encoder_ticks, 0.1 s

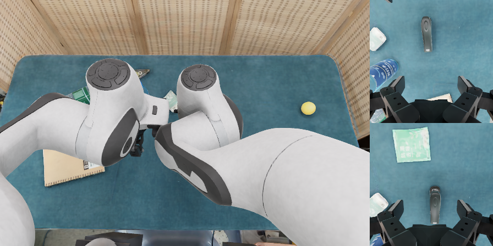R joints 6 0 24 -143 0 143 70, 405 -10 160, 1 1 -100, -100 -8 -1, 85. L joints -6 -24 -13 -156 -6 134 30, 365 136 225, 3 1 -100, -100 -3 -3, 85. Camera 147 -10 879, 37 4 -93, 8 -100 0
2117,2048,2323,423,2053,3677,2850,85,1982,1771,1902,272,1984,3568,2388,85

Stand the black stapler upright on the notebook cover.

2083,1885,2247,304,2124,3637,2678,85,1980,1975,1829,324,2004,3699,2267,85
